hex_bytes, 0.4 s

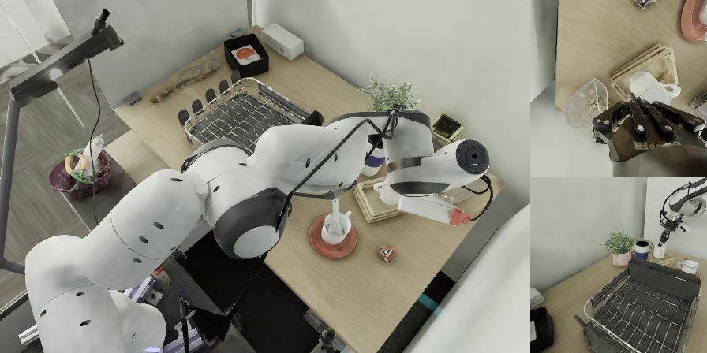R 407 848 490, 7 94 34, -95 -4 30, 5. Camera 1168, 0 85 53, 100 0 0

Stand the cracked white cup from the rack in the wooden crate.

8467EB8A8800800800FF3
